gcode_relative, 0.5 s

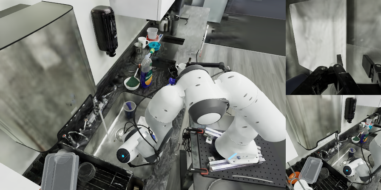R 503 -30 -118, -14 -63 -77, 17 75 -64, 40. Camera 422 471 867, 9 -68 -73, -99 -14 0

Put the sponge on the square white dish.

G91 G1 X25.0 Y-38.5 Z51.2 A2.1 B-2.7 C-2.4 S39.8
